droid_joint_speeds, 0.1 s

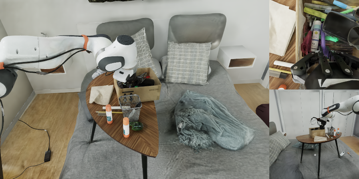R joints -8 55 8 -54 11 117 94, 829 12 65, 18 27 -95, 97 -21 12, 16. Camera 462 -728 652, 38 72 -58, 88 -47 0

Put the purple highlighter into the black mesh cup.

[0.09, -0.07, -0.09, 0.03, -0.15, -0.09, -0.03, 0.97]
